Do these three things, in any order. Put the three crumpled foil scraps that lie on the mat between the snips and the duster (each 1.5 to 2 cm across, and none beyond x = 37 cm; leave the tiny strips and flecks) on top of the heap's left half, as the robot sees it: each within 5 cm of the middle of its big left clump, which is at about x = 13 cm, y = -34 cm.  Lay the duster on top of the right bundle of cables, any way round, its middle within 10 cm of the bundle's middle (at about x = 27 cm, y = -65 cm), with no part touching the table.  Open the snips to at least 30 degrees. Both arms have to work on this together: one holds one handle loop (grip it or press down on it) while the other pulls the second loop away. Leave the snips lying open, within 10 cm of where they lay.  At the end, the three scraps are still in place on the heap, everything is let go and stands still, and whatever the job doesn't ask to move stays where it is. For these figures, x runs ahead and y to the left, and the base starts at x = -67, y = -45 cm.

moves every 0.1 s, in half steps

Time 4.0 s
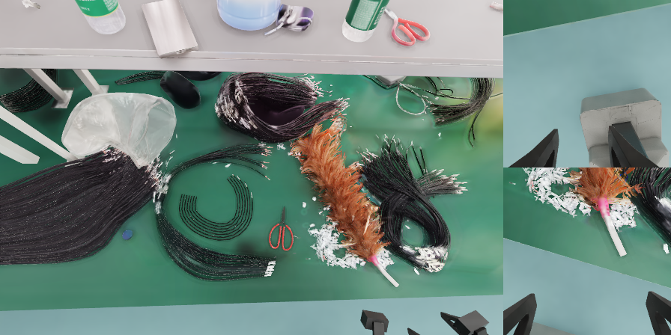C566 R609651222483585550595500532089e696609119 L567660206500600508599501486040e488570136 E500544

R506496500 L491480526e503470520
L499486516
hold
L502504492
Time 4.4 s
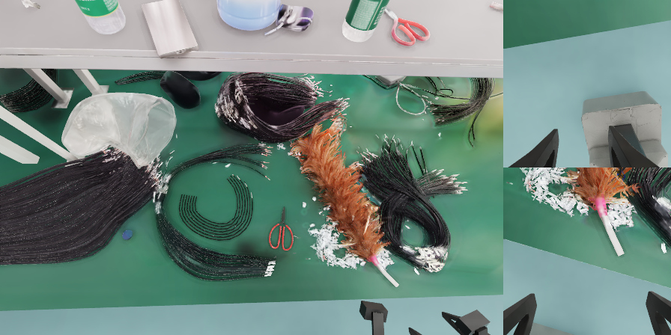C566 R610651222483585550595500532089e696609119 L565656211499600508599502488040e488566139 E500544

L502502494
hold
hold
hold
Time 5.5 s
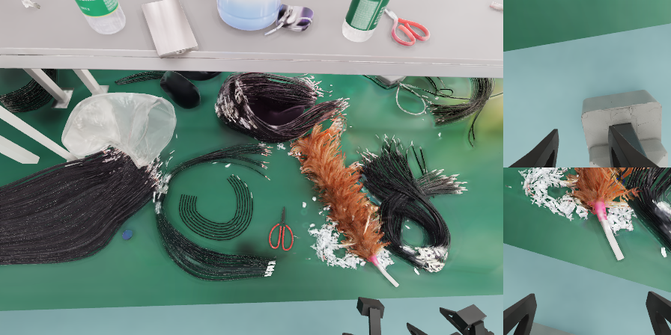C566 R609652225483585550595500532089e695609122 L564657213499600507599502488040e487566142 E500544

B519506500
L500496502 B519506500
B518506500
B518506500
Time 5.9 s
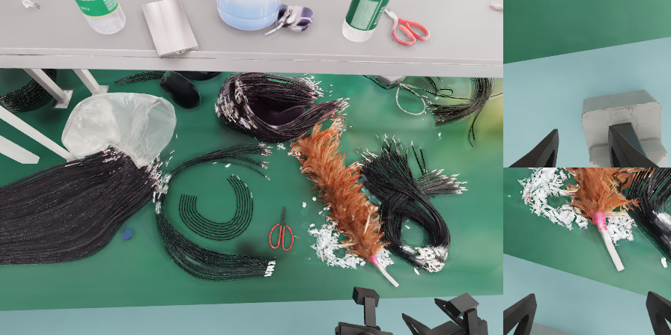C566 R608652230483585550595500532089e694609126 L563657217499600507599502488040e486566147 E500544

B518506500
B519506500
B519507500
B519507500
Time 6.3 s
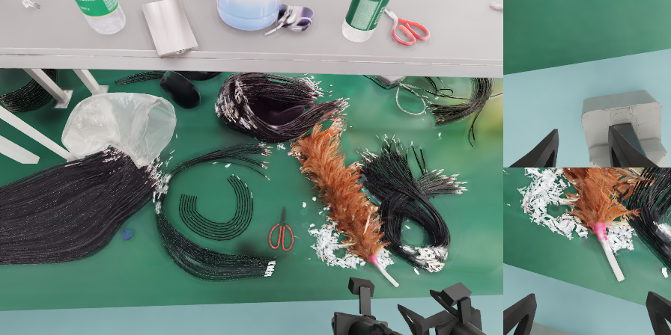C566 R606652234483585550595500532089e692609131 L561657222499600507599502488040e484566151 E500544

B519507500
B519506500
B519506500
B519506500
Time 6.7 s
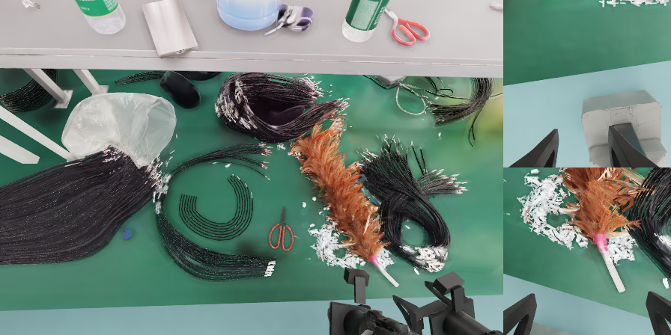C566 R605652239483585550595500532089e691609135 L560657226499600507599502488040e483566156 E500544

B518506500
B518506500
B518506500
B519506500
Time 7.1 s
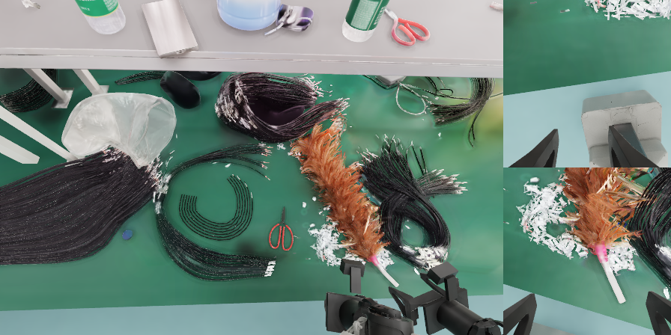C566 R603652243483585550595500532089e689609140 L558657231499600507599502488040e481566160 E500544

B519507500
B519507500
B519507500
B519506500
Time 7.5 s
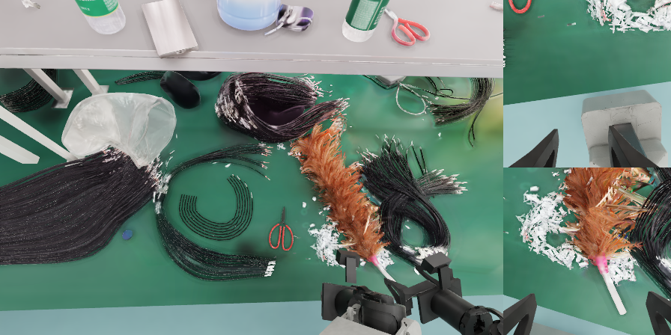C566 R602652247483585550595500532089e688609144 L557657235499600507599502488040e480566164 E500544

B518506500
B518506500
B518506500
B519506500
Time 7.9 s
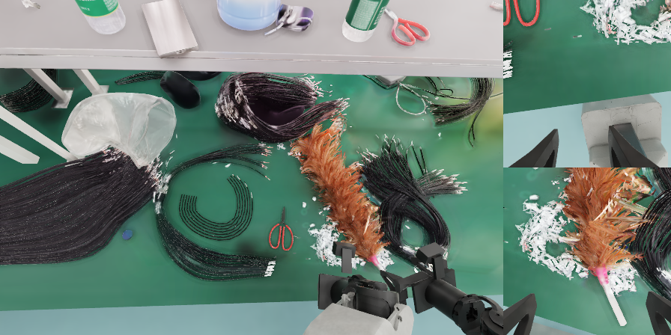C566 R600652252483585550595500532089e686609149 L555657240499600507599502488040e478566169 E500544

B519506500
B519506500
B519506500
B519507500
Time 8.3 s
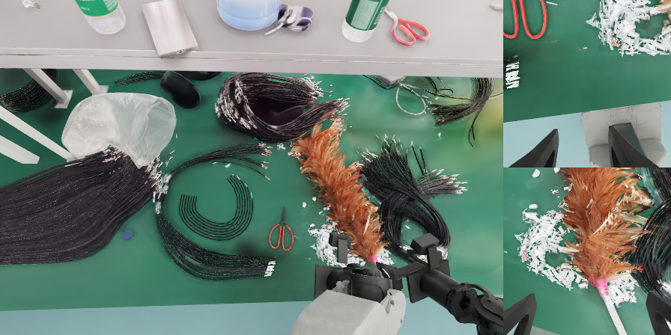C566 R598652257483585550595500532089e684609154 L554657245499600507599502488040e476566174 E500544

B519507500
B519507500
B518506500
B518506500
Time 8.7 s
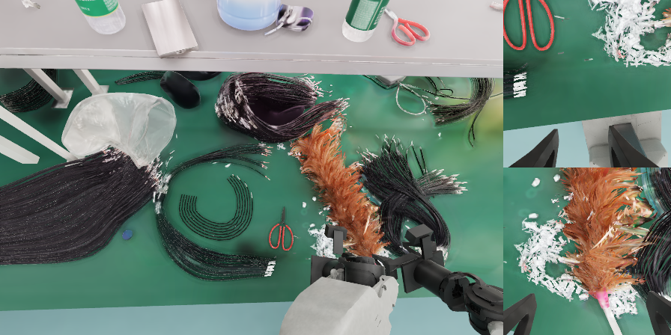C566 R597652262483585550595500532089e683609158 L552657249499600507599502488040e475566179 E500544

B518506500
B518506500
B519506500
B519506500
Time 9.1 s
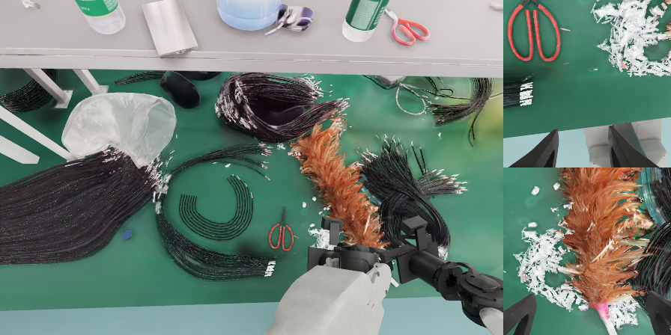C566 R595652266483585550595500532089e681609163 L550657254499600507599502488040e473566183 E500544

B519506500
B519507500
B519507500
B519507500
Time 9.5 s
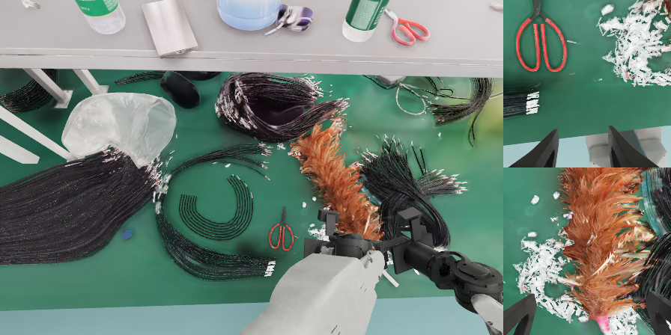C566 R594652271483585550595500532089e680609167 L549657258499600507599502488040e472566188 E500544

B519506500
B518506500
B518506500
B518506500
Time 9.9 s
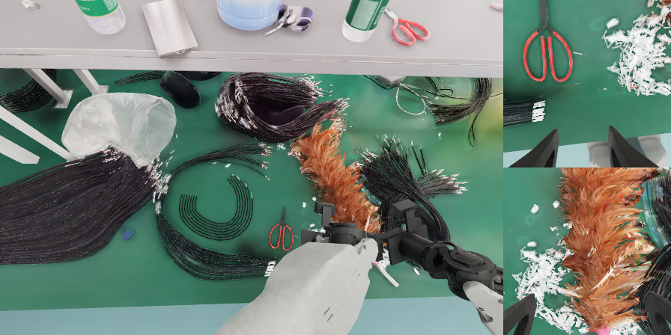C566 R592652275483585550595500532089e678609172 L547657263499600507599502488040e470566192 E500544

B519506500
B519506500
B519506500
B519507500
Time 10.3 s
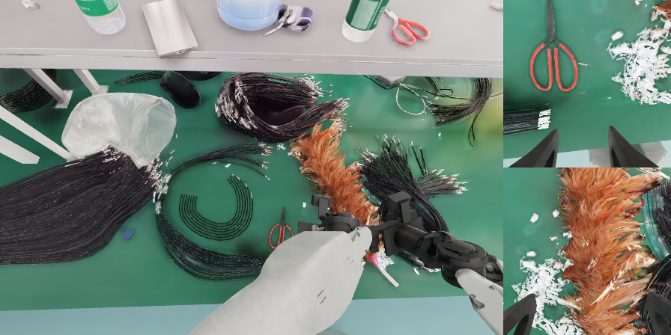C566 R591652280483585550595500532089e676609176 L546657267499600507599502488040e469566197 E500544

B519507500
B519507500
B519506500
B518506500
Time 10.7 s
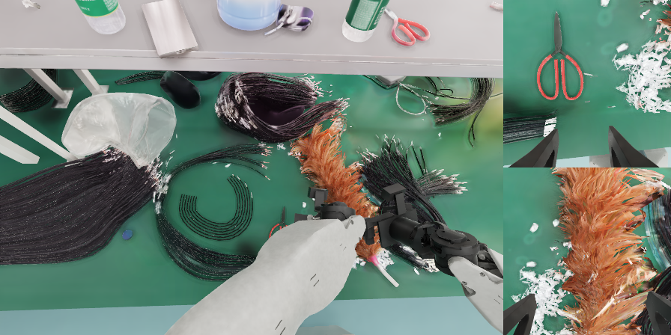C566 R589652284483585550595500532089e675609180 L544657271499600507599502488040e467566201 E500544

B518506500
B518506500
B519506500
B519506500
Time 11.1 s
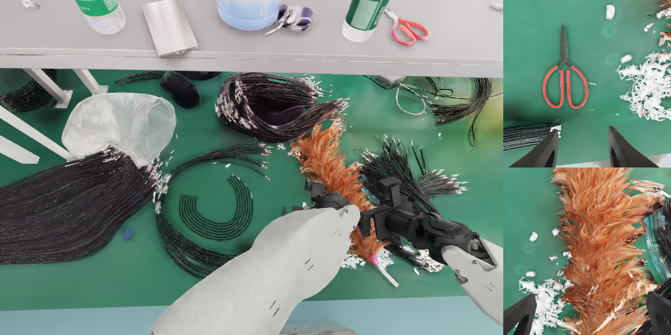C566 R587652289483585550595500532089e673609185 L542657277499600507599502488040e465566206 E500544

B514505500
B509504500
B505503500
hold
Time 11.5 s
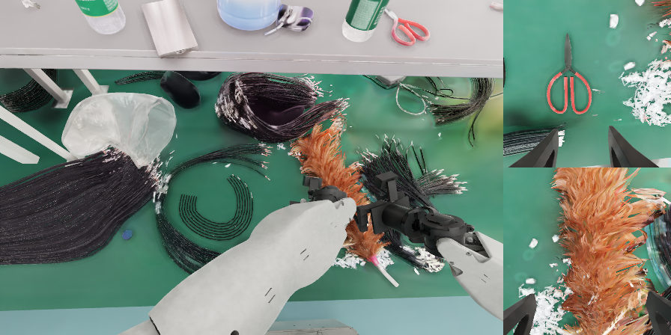C566 R586652292483585550595500532089e672609188 L541657279499600507599502488040e464566208 E500544

hold
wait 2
R499522510494500498500
R499544522488500497500
R500562532486502495500e482478547
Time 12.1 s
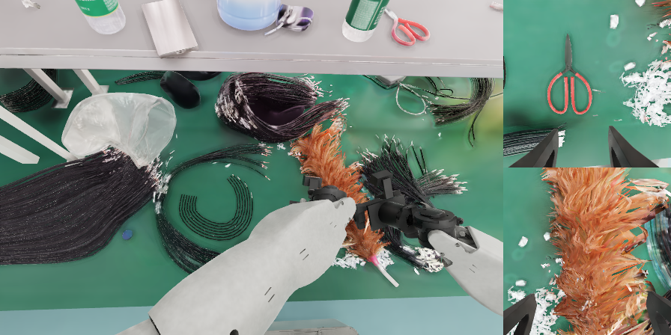C566 R588658294485588546595500531089e670608190 L541657279499600507599502488040e464566209 E500544

R490560534488502495500e481474555
R494544536492502498500
R500542542496502498500
R494548534496502498500
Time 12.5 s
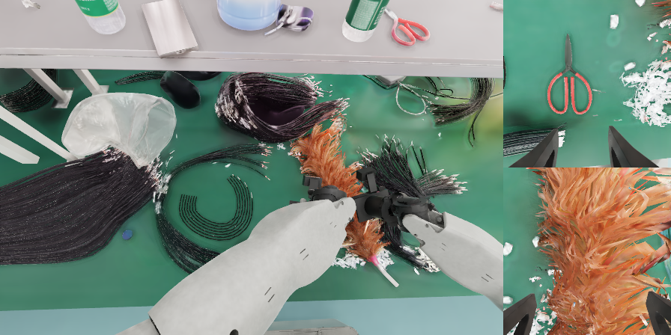C566 R587669300487590541595500530089e666605198 L541657279499600507599502488040e464566209 E500544

R495554526e478478541
R489528515e492474536
R493518516
R500508530
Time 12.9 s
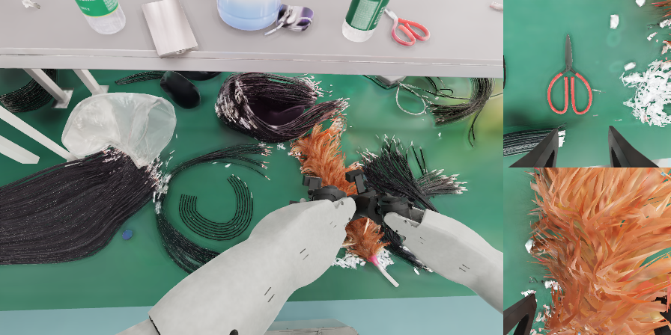C566 R584677302487591539595500530089e663603203 L541657279499600507599502488040e464566209 E500544

R501518524
R497520512e493482524
R492516504e495482524
R496510508
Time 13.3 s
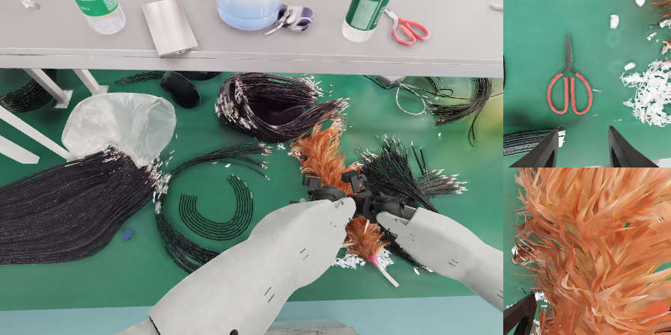C566 R584683303488591539595500531089e662601206 L541657279499600507599502488040e464566209 E500544

R501500520
R499504516
R497510510
R496508504e497486516
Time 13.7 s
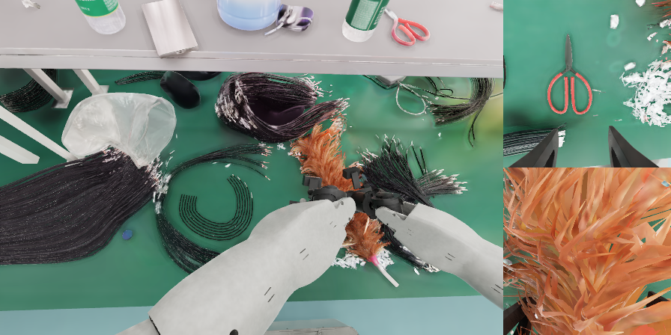C566 R585684306488591540596499529089e660600208 L541657279499600507599502488040e464566209 E500544

R494500502e499486514
R500492506
R501488510
R502492506
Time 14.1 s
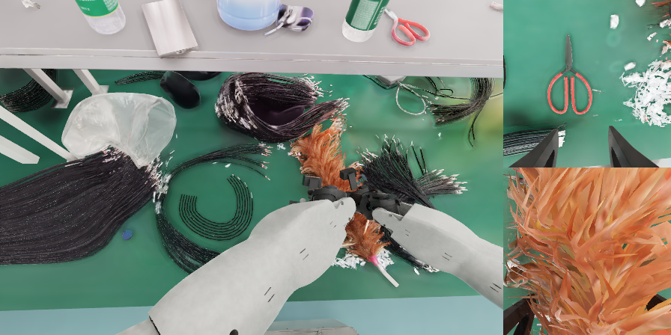C566 R583684306488591539595500530089e660599209 L541657279499600507599502488040e464566209 E500544

R502496502
R502496502
R502496502
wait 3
R500498500498500500460
R500498500498500500460
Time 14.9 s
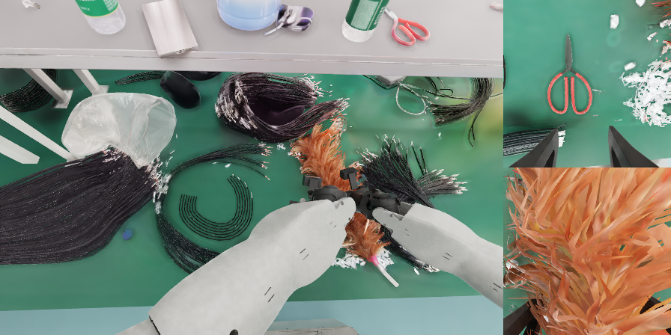C566 R584684306488591540595499530066e660599209 L541657279499600507599502488040e464566209 E500544

R500496500500500500460
R498498498500500502460
R498500498498500500460
R498498498498500500460
